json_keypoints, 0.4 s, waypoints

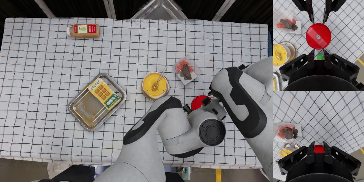R 483 -377 115, -12 17 -98, -70 -71 -3, 30. L 396 -292 101, 18 -14 -97, -70 -72 -2, 30. Camera 347 -50 911, 17 1 -99, 7 -100 0
{"right": {"points": [497.8, -397.8, 232.5, 500.4, -359.6, 116.1, 465.4, -395.0, 114.3]}, "left": {"points": [374.4, -274.7, 218.0, 378.0, -309.6, 100.5, 413.1, -273.6, 101.6]}}

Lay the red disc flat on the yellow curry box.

{"right": {"points": [489.6, -325.3, 239.0, 485.2, -285.8, 123.1, 450.1, -321.0, 123.1]}, "left": {"points": [374.0, -209.2, 239.0, 378.6, -249.2, 123.2, 413.8, -213.4, 123.1]}}
